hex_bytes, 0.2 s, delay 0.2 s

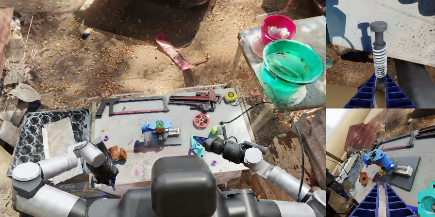R 144 1002 333, -78 33 53, 58 67 45, 12. L -283 1145 134, 13 95 -29, 91 1 42, 18. Camera 1204, -1 90 44, 100 2 0

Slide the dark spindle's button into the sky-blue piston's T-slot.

800800800800800800E3873C9307C37016EF6EFFB2
